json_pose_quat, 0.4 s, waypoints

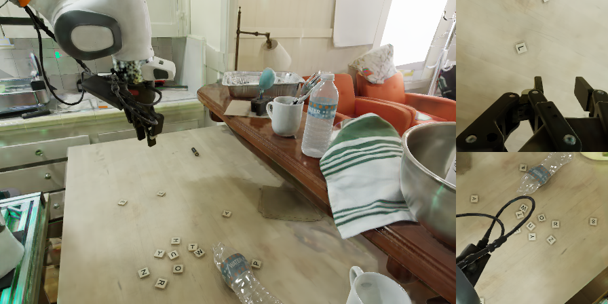R 378 89 168, 6 13 -99, -43 90 10, 41. Camera 280 -588 474, 40 79 -46, 90 -43 3
{"arm": {"position": [0.378, 0.089, 0.168], "rotation": [0.044, -0.216, 0.974, 0.059], "gripper": 0.041}}

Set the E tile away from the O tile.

{"arm": {"position": [0.312, 0.070, 0.058], "rotation": [0.008, -0.412, 0.911, 0.012]}}
